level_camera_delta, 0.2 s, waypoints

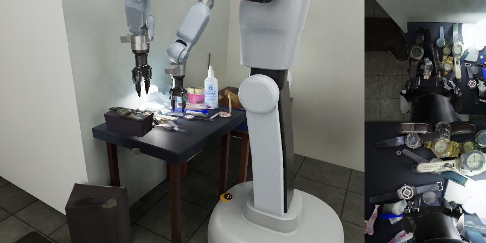R -20 570 1465, 1 100 -1, -87 1 49, 51. L -169 410 1257, 0 100 1, 55 -1 83, 47. Camera 592, 0 40 92, 100 0 0

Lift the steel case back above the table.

R501508500500500500502 L500500500500500500501
